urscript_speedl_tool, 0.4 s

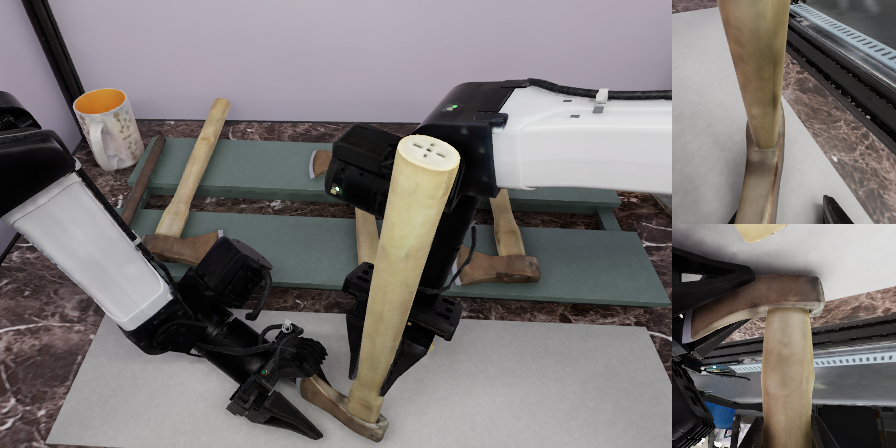R 31 430 236, -32 83 -45, 89 10 -45, 28. L -22 547 251, 79 41 -44, -48 -1 -88, 40. Camera 562, -1 70 71, 100 1 0

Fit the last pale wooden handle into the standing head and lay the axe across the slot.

speedl(in_tool([-0.001, -0.014, -0.003, 0.30, 0.01, -0.23]), a=5) # right
rq_move(255) # right
speedl(in_tool([0.036, 0.018, -0.139, -0.05, 0.07, -0.04]), a=5) # left
rq_move(141) # left
